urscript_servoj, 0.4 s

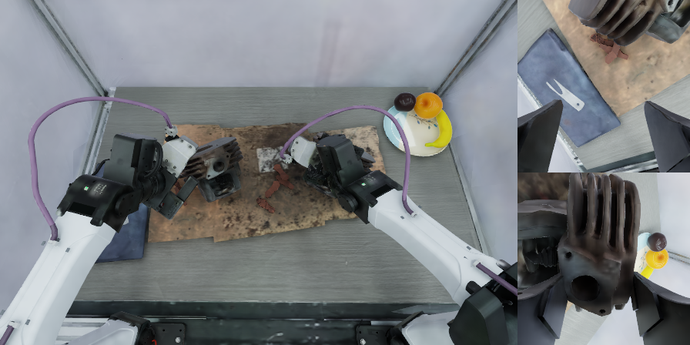R joints 30 93 69 -22 21 -47, 409 -172 161, 74 1 -67, 62 -37 69, 64. L joints -15 76 74 -54 -4 24, 311 249 207, 56 -9 -83, -53 -80 -27, 87. Camera 38 21 842, 44 1 -90, 1 -100 -1
servoj([0.5153, 1.6193, 1.2109, -0.3862, 0.3699, -0.8277]) # right
rq_move(68) # right
servoj([-0.2601, 1.3347, 1.2962, -0.9351, -0.0627, 0.4193]) # left
rq_move(0) # left

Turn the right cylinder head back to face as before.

servoj([0.4934, 1.5312, 1.0866, -0.2450, 0.1567, -1.0453]) # right
rq_move(190) # right
servoj([-0.4100, 1.5107, 1.5766, -1.0876, -0.0748, 0.5664]) # left
